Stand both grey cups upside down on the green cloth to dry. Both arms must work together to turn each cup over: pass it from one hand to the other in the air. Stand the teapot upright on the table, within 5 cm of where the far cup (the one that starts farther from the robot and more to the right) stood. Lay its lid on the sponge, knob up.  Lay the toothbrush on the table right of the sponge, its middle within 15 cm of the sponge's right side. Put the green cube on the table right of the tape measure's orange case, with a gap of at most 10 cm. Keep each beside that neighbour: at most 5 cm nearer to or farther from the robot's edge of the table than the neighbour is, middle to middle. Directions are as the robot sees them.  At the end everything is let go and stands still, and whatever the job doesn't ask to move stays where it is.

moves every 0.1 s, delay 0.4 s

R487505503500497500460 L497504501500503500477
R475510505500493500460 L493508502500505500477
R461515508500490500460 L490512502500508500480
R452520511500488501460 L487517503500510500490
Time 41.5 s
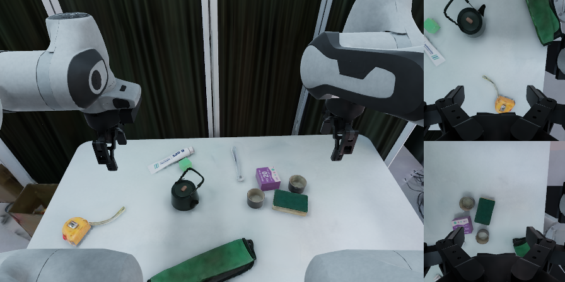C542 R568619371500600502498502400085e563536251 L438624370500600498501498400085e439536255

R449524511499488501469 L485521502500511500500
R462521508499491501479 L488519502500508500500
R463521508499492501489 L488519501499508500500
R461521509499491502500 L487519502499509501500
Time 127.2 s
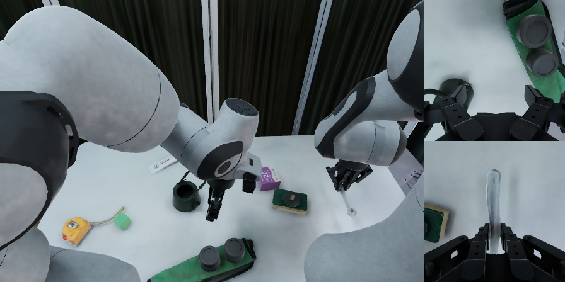C542 R596678386500600499600500504015e572532311 L494663361479598498489496401080e450529289

R504519509 L463494525499520494500
R504514511 L467495520499517495500
R504510511 L464499520499518494500
R504508511 L464503520499519494500
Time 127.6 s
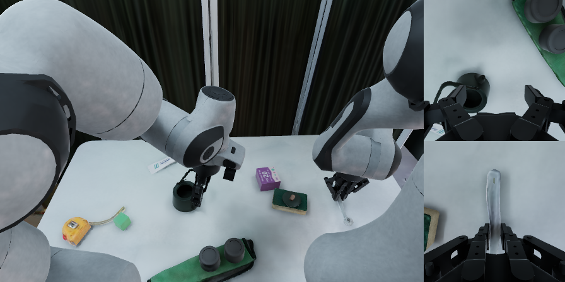C542 R596687384499600499600501503015e575535318 L487662370484599499474495404080e449528290

R504507510 L468505517498517495500
R504506510 L472513514498515495500
R504506509 L479518511498514495500
R503506508 L485523509498513495500
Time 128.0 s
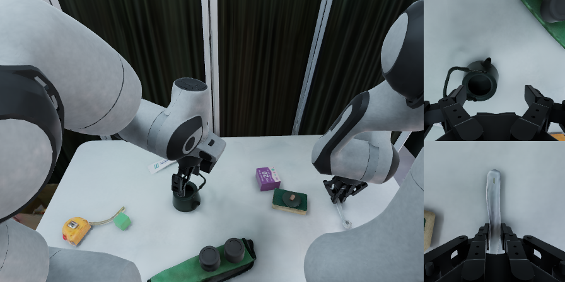C542 R596691384499600499600501503015e577536322 L477660377490600501456497410080e446528290

R502505505 L488525508498512496500
R500503503 L491521507498509497500
R499501502 L494519506498507498500
L496518505498505499500
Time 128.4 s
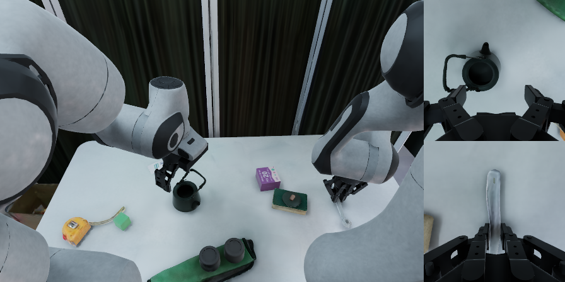C542 R597691386499600500600501503015e577537323 L469661381496600502444499417080e444528291

R499498500 L497518504498505499500
R500498499 L497518503498505499500
R500498499 L496518503498505499500
R500498499 L496518503498504499500
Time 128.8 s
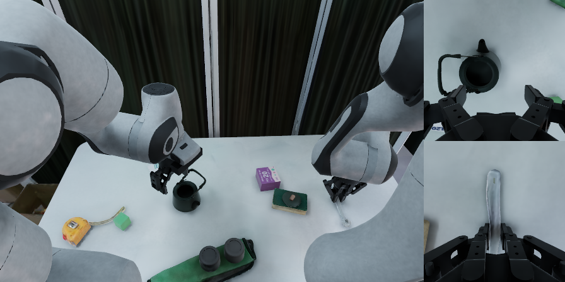C542 R597693387499600500600501504015e578538325 L467666382498600502438501422080e444528295

R500498499 L496516504498503499500
R499498499 L496513504498503499500
R499498499 L496510503498502499500
R499498499 L496509504
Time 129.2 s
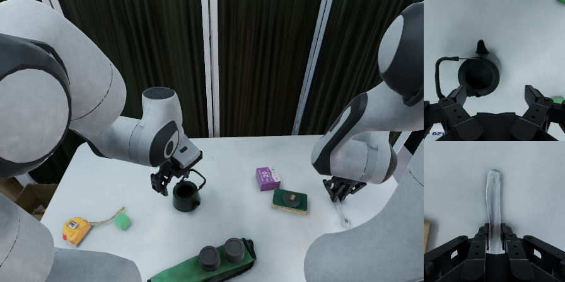C542 R597693387499600500600501504015e578538325 L467668382499600502435501424080e444528298

R499498499 L496508504
R499498499 L496508504
R499498499 L497507503
R499499498 L499505503
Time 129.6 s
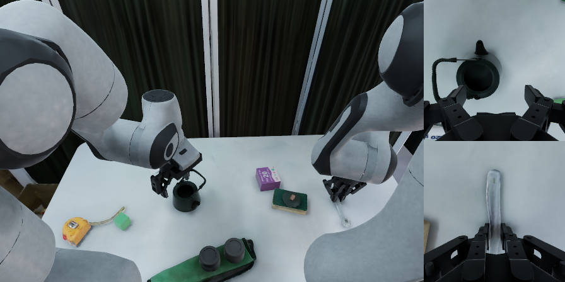C542 R597693387499600500600501504015e578538325 L467670382500600502435501424080e444529300

R499499498 L500502504
R499500497 L501500504
R499500497 L501499503
R499500498
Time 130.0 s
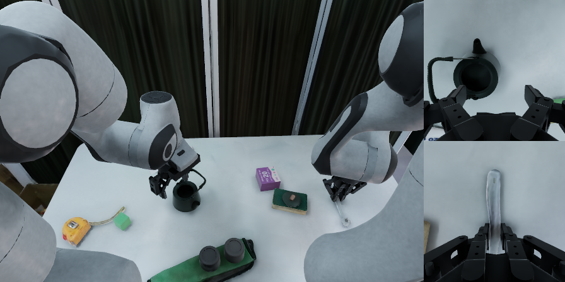C542 R597692387500600500600500503015e578538324 L466672382500600501434501425080e444529302

hold
hold
hold
hold
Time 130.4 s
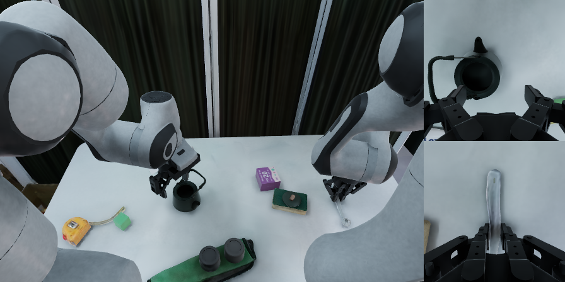C542 R597692387500600500600500503015e578538324 L466672383500600500433500425080e444529303

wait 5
R500500500500501500520 L500499498500500500460
R500500500499501500520 L500499498500500500460
R500500500500500500519 L500499498500500500463
R500500500500500500511 L500499498500500500473
L500499498500500500482
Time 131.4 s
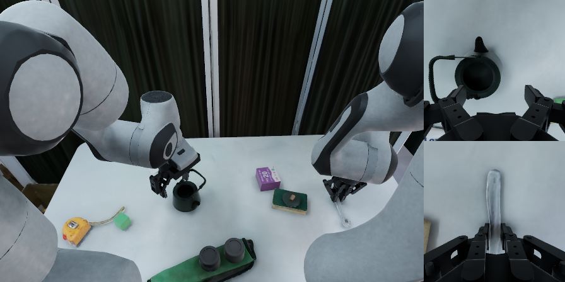C542 R597692387500600500600500503015e578538324 L466672384500600500433501425078e444529304

L500499498500500500492
hold
hold
hold
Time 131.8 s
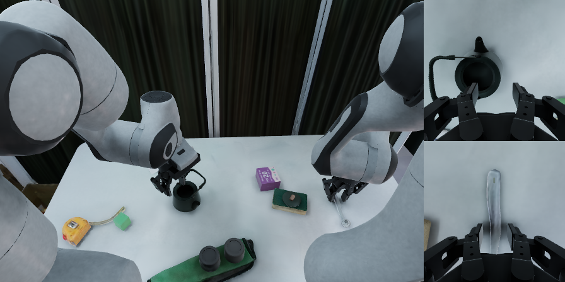C542 R597692387500600500600500503035e578538324 L466672384500600500434501425044e444529304

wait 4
L502509499500504500500
L503516498500507500500
L503520498500508500500
L504523501500506500500
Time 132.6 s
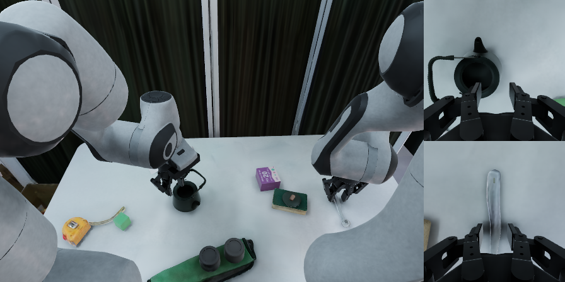C542 R597692387500600500600500503035e578538324 L466672383500600500434500425040e444529303

L504524503501504500500
L504523505
L503522506
L503520506
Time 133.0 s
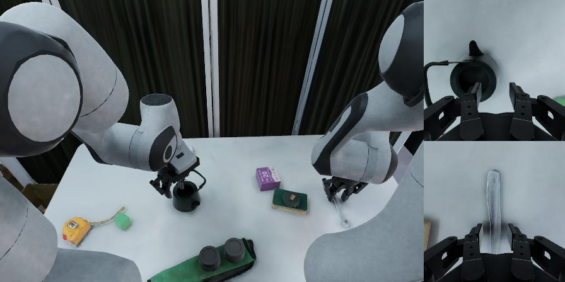C542 R597692387500600500600500503035e578538324 L466674381500600499430500429040e444529304

L502516507
L502516507
L501516507
L501515507
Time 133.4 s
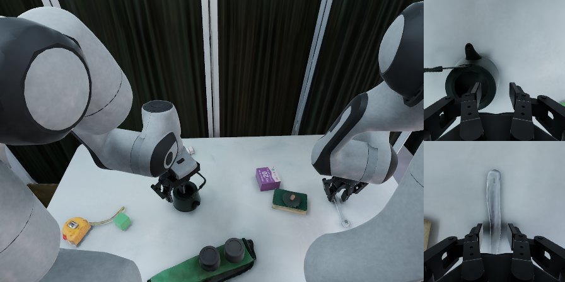C542 R597692387500600500600500503035e578538324 L466678381501600499429500430040e445530307

L501513507
L501511508
L500509508
L500509508
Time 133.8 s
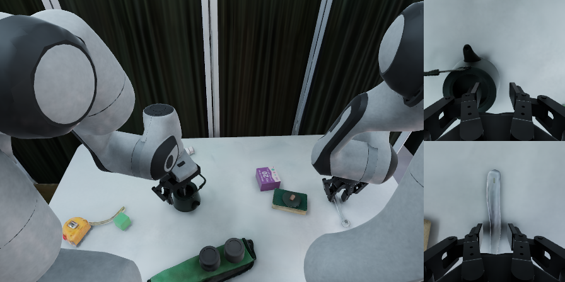C542 R597692387500600500600500503035e578538324 L466680381501600499428500431040e445531310

L500509507
L501508505
L502504505
L502500504
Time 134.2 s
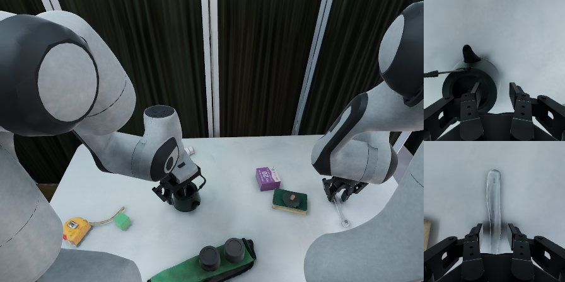C542 R597692387500600500600500503035e578538324 L466681381500600500427500432040e445531312

L501497503
L500497501
L499497499
L499498498
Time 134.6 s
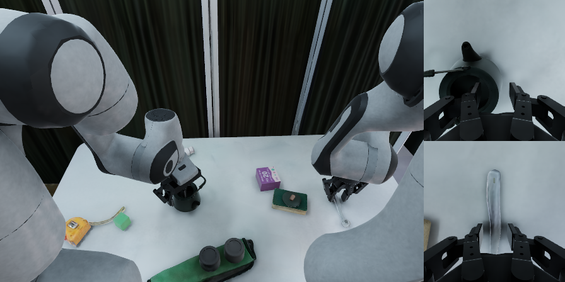C542 R597692387500600500600500503035e578538324 L466684382500600500428500431040e445532315

L499498498
L499498498
L499498498
L499498498
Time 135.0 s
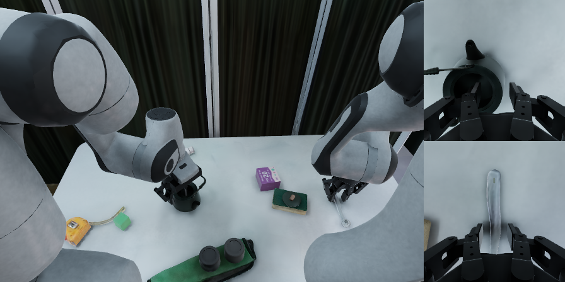C542 R597692387500600500600500503035e578538324 L467684383500600500428501431040e445532316

L499498498
L499498498
L499498498500500500460
L499498498500500500460
L499498497499500500463
L499499497499500500473
L500500498500500500481
L500500499500500500481
L500499499500500500481
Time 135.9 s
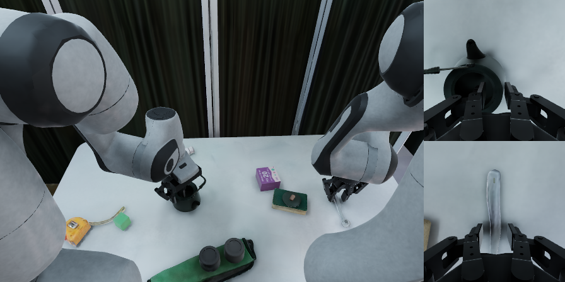C542 R597692387500600500600500503035e578538324 L467683383500600501428501431023e445532315

hold
hold
hold
hold
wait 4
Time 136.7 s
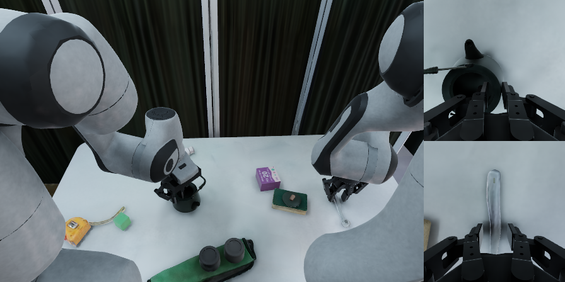C542 R597692387500600500600500503035e578538324 L466683382500600500428500431019e445532315

R500492500 L501485501
R500484500 L501471501500501500490
R501471499 L516455504501503500490
R501461495 L532443508501506499490
R502460491 L545449510502507499490
R503463487 L552460511501507499490
R504467484 L552473510500506499490
R503478484 L540486509499503499490
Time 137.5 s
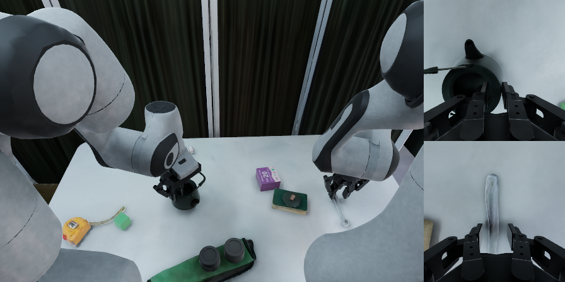C542 R598688388500600501600500503035e576536321 L467677382499600499428499431019e445530309

R504480483 L540493510
R506481482 L543496512499501498490
R508479481 L550497514498502498490
R507482484 L544499513
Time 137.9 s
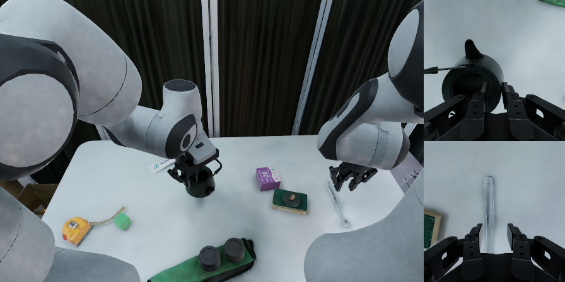C542 R599678387500600502600499503035e573532311 L480664384499600501423500437019e446529299

R507482483 L546501514498502499490
R507481481 L548502516498502499490
R509480480 L552502517498503500490
R507483482 L544503516
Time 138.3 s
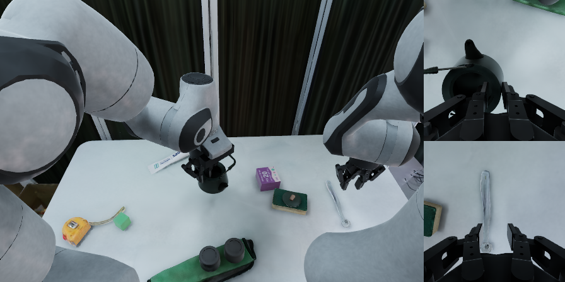C542 R602673384500600501600500503035e570530305 L490661385500600502421501439019e447529300

R508483482 L545503517499502500490
R508483480 L547503517499502500490
R510482479 L551503518499503500490
R508485481 L544504516
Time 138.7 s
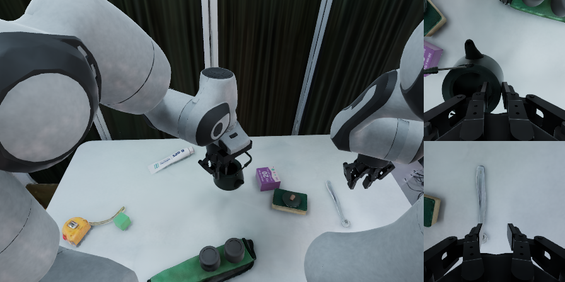C542 R604668381500600501600500503035e569529299 L501660387501600501419501441019e449530304

R509484481 L546504517499502501490
R509484480 L548504518499503501490
R511482478 L553504519499503501490
R509485481 L545505517
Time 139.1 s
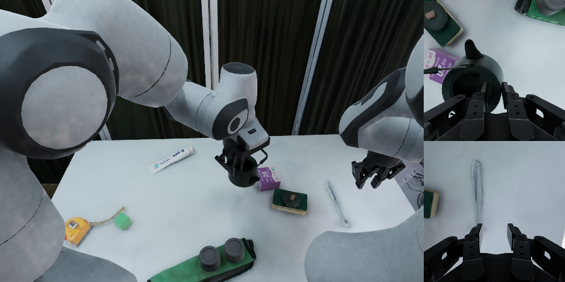C542 R608663377500600501600500503035e567528293 L514658389501600501417501444019e453532310

R510485480 L547506517499502500490
R510486480 L548507518499502500490
R511485478 L553507519499503500490
R510488481 L545507517
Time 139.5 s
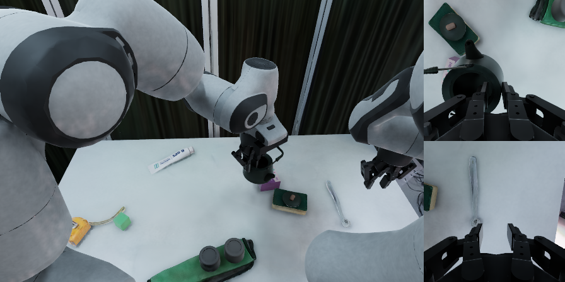C542 R610659374500600502600500502035e565528288 L524657391500600501416501446019e455534315

R509490482497499499500 L547510517499502500490
R508492483497499498500 L549513518499502500490
R508493483497499498500 L554515519500503500490
R507494485497499498500 L546514517
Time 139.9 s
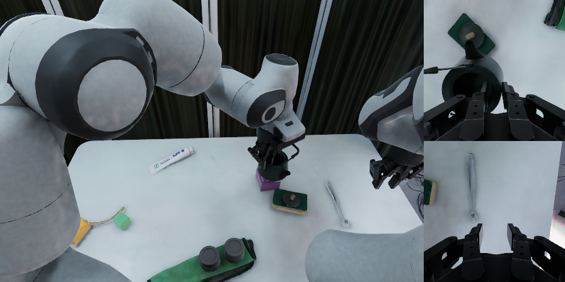C542 R613655371499600502600501502035e563528283 L535656393500600501414501449019e459537321

R505496487497499499500 L544523517500502501490
R504498489497499499500 L542531517
R503499490497499499500 L543538519499502501490
R503500491497499499500 L534534517
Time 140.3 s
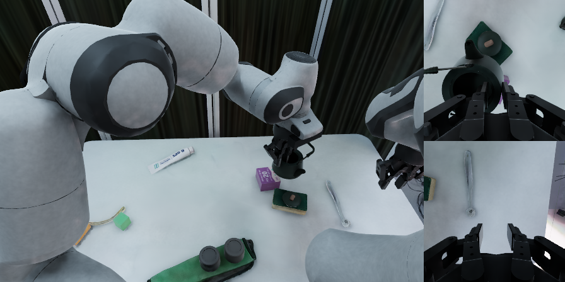C542 R615652368499600502600501502035e561528280 L547656395501600500412501452019e464541327

R503500491497499499500 L524540516
R502500493 L515541515
R502499495 L510541514
R501499497 L510538513
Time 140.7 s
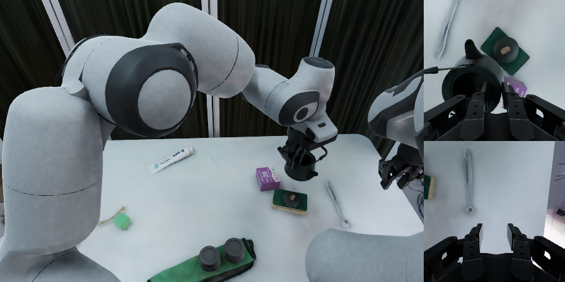C542 R616651367499600502600501502035e561528279 L558661397501600500410500455019e471548333

L511534513
L512530512503499498490
L512526512503499498490
L511523511503499499490
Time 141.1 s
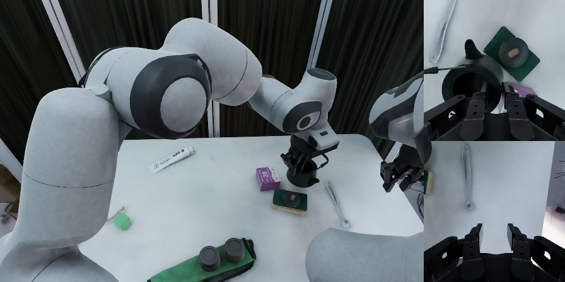C542 R617651365500600500600500503035e561528278 L560670397499600498410498456019e474554338

L510522511
L510519511
L511519511
L510520511
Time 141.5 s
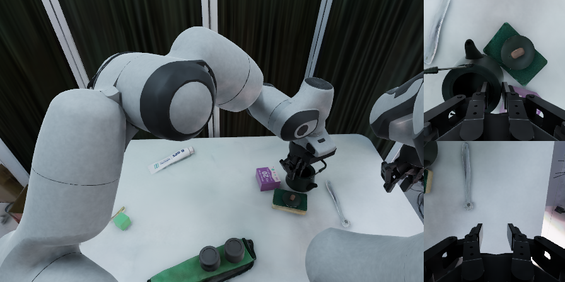C542 R617651365500600500600500503035e560529278 L561676398499600498410498456019e476557340

L510520510
L510518510
L510516510
L510514510
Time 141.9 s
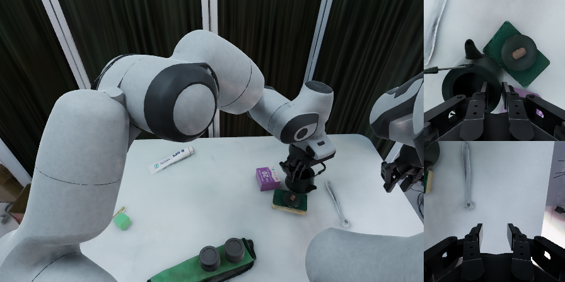C542 R617651365500600500600500503035e560529278 L561678398499600498410498456019e477558341

L510513510
L510512510
L509511509
L506509506
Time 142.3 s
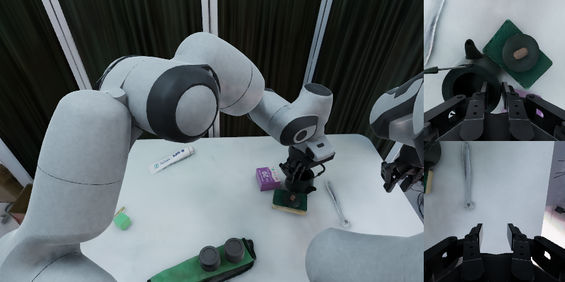C542 R617651365500600500600500503035e560529278 L561680398499600498410498456019e477559341

L503505504
L501501502
hold
hold
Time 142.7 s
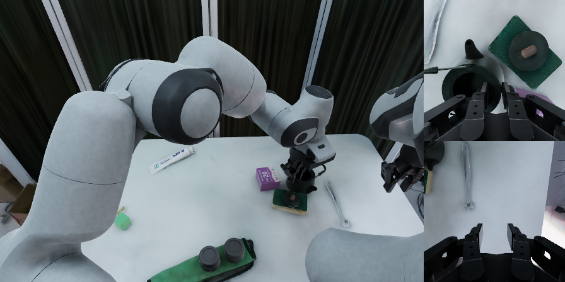C542 R617651365500600500600500503035e560529278 L563683400499600500410499455019e479561342

hold
hold
L499500499
hold
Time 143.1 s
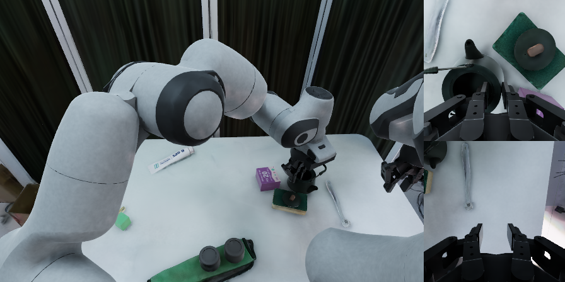C542 R617651365500600500600500503035e560529278 L564683401500600500411500455019e479562343

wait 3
L499500499500500500539
L499500499500500500539
L499500499500500500538
L498500498499500500530
L498500498499500500521
L498500498499500500512
L498500498
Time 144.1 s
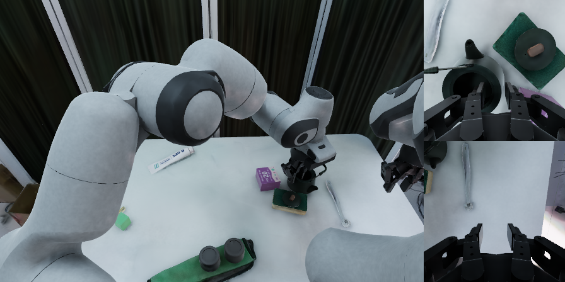C542 R617651365500600500600500503035e560529278 L564683401500600500411500455028e479562343

L498500498
L498500498
L498500498
L498500498
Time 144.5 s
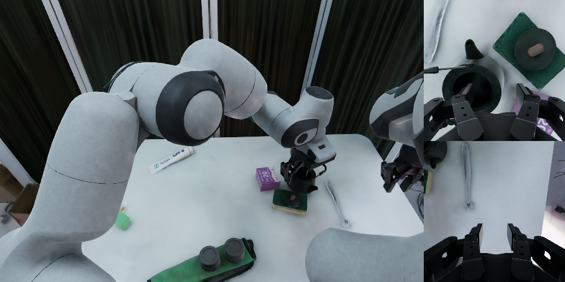C542 R617651365500600500600500503035e560529278 L564683401500600500411500455058e479562343

L498500499
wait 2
L500499498
L501499498
L501487498
L501475498
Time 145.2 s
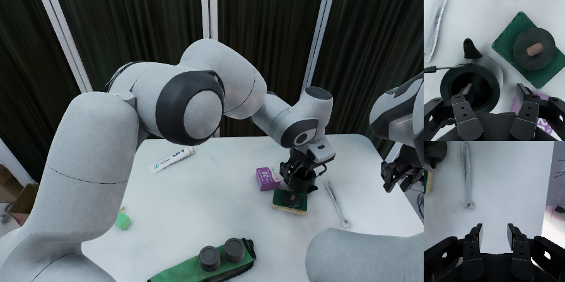C542 R617651365500600500600500503035e560529278 L563684401500600500411500455058e479562343

L500459499
L498447500
L497448500
L497454500
L497472499
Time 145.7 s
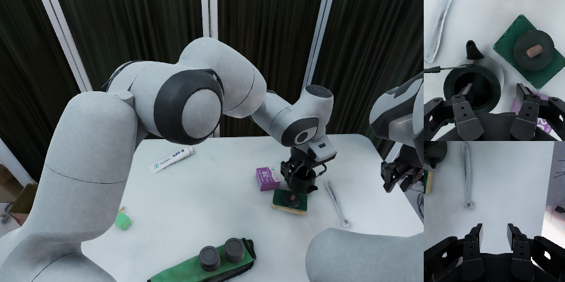C542 R617651365500600500600500503035e560529278 L564681401501600500411500454058e478561342

L497487498
L497497498
L497502498
L498502499
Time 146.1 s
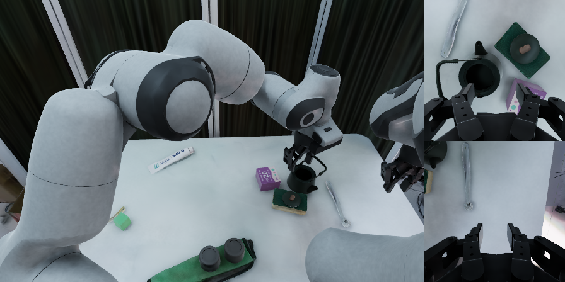C542 R617651365500600500600500503035e560528278 L564667401501600501411501454058e475555339

hold
hold
hold
hold
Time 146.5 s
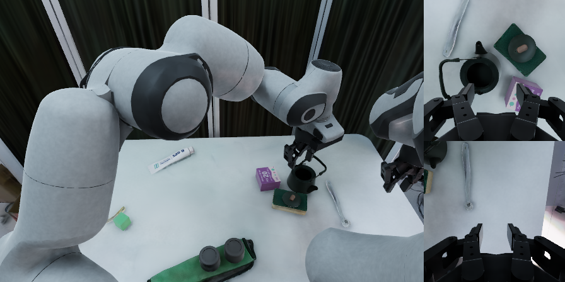C542 R617651365500600500600500503035e560528278 L564665401500600500411501454058e475554338

hold
hold
hold
hold
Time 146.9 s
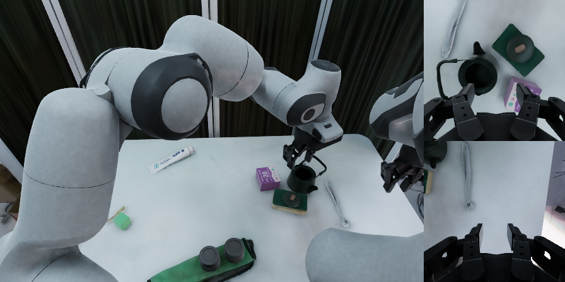C542 R617651365500600500600500503035e560528278 L563665400500600500411500455058e475554338

hold
hold
hold
hold
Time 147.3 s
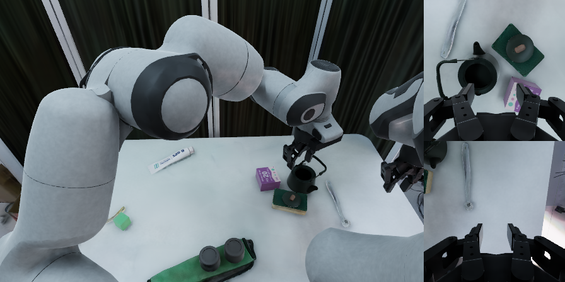C542 R617651365500600500600500503035e560528278 L563665400500600500411500455058e475554338

hold
hold
hold
hold
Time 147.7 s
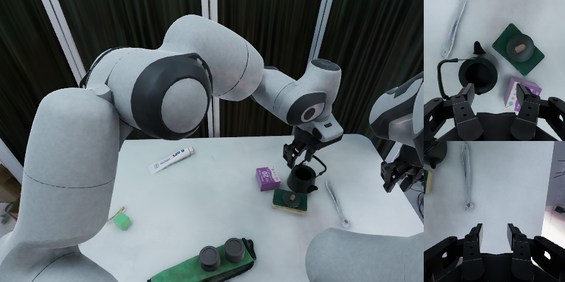C542 R617651365500600500600500503035e560528278 L563664401500600500411500455058e475554338

done
